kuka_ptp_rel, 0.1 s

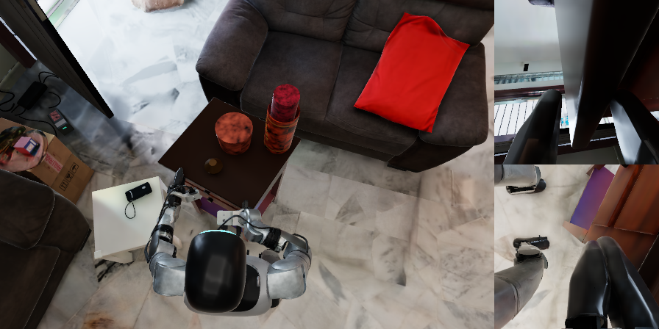R joints -29 -16 58 -14 -28 62 51, 230 2 733, 26 35 -90, 96 2 28, 0. L joints -24 29 -19 54 59 -11 28, 392 215 742, 98 -9 -15, -15 1 -99, 36. Camera -41 -47 1822, 40 1 -91, 2 -100 0

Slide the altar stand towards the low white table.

L: PTP_REL {A1 -0.19, A2 0.01, A3 -0.02, A4 0.50, A5 0.01, A6 -0.14, A7 0.25}
L: GRIP(35.7)
